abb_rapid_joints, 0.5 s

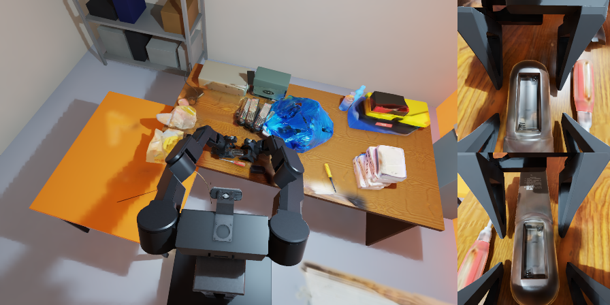R joints -59 9 66 -18 2 65 -31, 549 -61 13, 3 81 -58, 100 -4 -1, 66. L joints 60 -1 -54 19 -5 -68 9, 548 -12 22, -2 -70 -71, -100 3 0, 63. Camera -194 -16 1285, 50 2 -86, 8 -100 2
T_ROB_R: MoveAbsJ [-59.1,8.8,65.8,-18.1,1.9,64.9,-31.2], vmax, fine, tool0;
T_ROB_R: g_MoveTo 66.4;
T_ROB_L: MoveAbsJ [59.9,-1.4,-54.1,19.4,-4.5,-67.7,9.3], vmax, fine, tool0;
T_ROB_L: g_MoveTo 62.9;

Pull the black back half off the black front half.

T_ROB_R: MoveAbsJ [-59.2,8.8,66.0,-18.0,2.1,64.9,-31.5], vmax, fine, tool0;
T_ROB_R: g_MoveTo 65.9;
T_ROB_L: MoveAbsJ [59.8,-1.5,-54.0,19.9,-4.4,-67.7,9.6], vmax, fine, tool0;
T_ROB_L: g_MoveTo 61.8;
